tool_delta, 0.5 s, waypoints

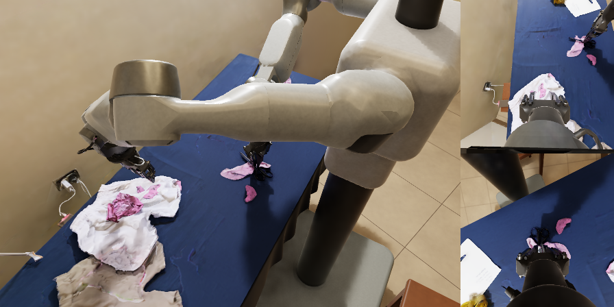R 87 918 747, 0 100 1, -81 1 -58, 17. L -249 831 634, 13 97 23, 86 1 -51, 50. Camera 935, 0 75 66, 100 0 0

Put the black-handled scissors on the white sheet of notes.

R501498441501501500483 L500500500500500500501
